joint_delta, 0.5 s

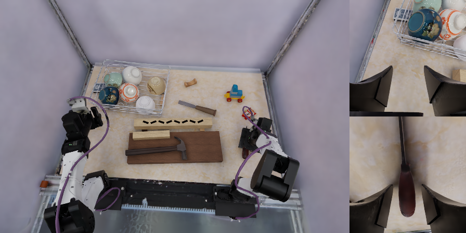R joints -20 83 38 -26 -2 -6, 237 -390 17, 31 -7 -95, -23 -97 0, 55. L joints 17 49 32 -7 6 0, 298 383 177, 89 18 -43, 21 -98 3, 61. Camera -98 -30 987, 46 2 -89, 5 -100 0

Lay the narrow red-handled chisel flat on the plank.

R502501500500504500445 L500500500500500500501
